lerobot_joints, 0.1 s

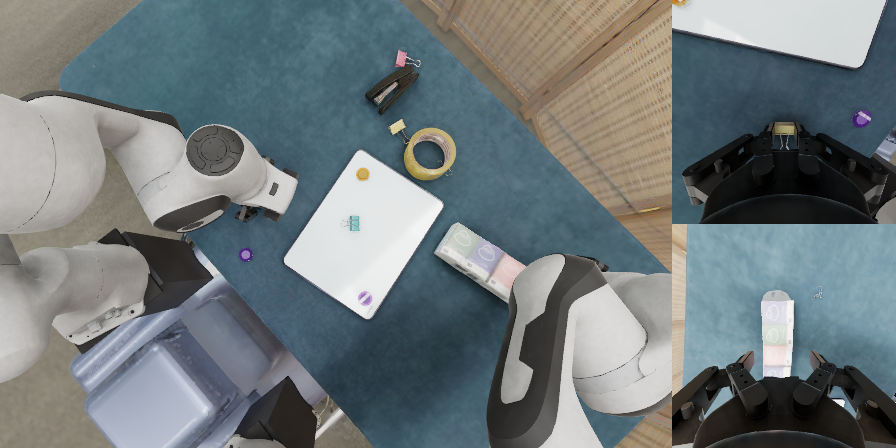R joints -8 25 4 -107 -2 132 23, 634 -291 137, 0 1 -100, -94 -33 0, 85. L joints -10 6 0 -164 -1 170 7, 347 191 23, 0 0 -100, -88 -48 0, 29. Camera 376 -20 841, 7 8 -99, 78 -62 0
{"right_j1.pos": -7.8, "right_j2.pos": 24.6, "right_j3.pos": 4.3, "right_j4.pos": -107.5, "right_j5.pos": -1.9, "right_j6.pos": 132.1, "right_j7.pos": 22.8, "right_grip.pos": 100, "left_j1.pos": -9.5, "left_j2.pos": 5.6, "left_j3.pos": -0.2, "left_j4.pos": -163.9, "left_j5.pos": -0.7, "left_j6.pos": 169.7, "left_j7.pos": 7.3, "left_grip.pos": 34}

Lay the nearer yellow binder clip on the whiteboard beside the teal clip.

{"right_j1.pos": -7.8, "right_j2.pos": 24.6, "right_j3.pos": 4.3, "right_j4.pos": -107.5, "right_j5.pos": -1.9, "right_j6.pos": 132.1, "right_j7.pos": 22.8, "right_grip.pos": 100, "left_j1.pos": -9.8, "left_j2.pos": 2.3, "left_j3.pos": 0.2, "left_j4.pos": -164.2, "left_j5.pos": 0.4, "left_j6.pos": 166.3, "left_j7.pos": 7.8, "left_grip.pos": 0}
